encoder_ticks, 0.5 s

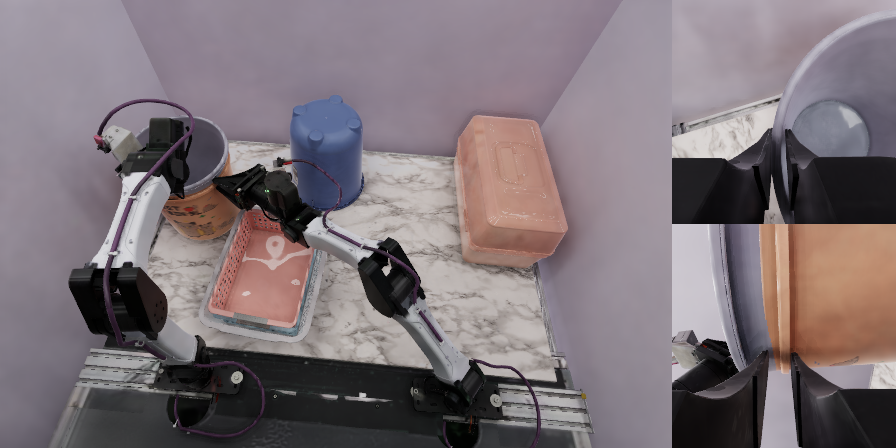R joints 52 144 122 21 -6 88, 406 297 239, 54 84 -2, 0 -2 -100, 20. L joints 6 91 90 -53 -50 -50, 354 460 267, 28 81 -52, 95 -31 4, 13. Camera -137 -14 939, 54 3 -84, 8 -100 2
2642,3686,3436,2289,1985,3054,20,2118,3080,3069,1443,1480,1479,13

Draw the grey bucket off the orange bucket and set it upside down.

2647,3692,3445,2280,1999,3068,1,2109,3021,3149,1442,1464,1496,0
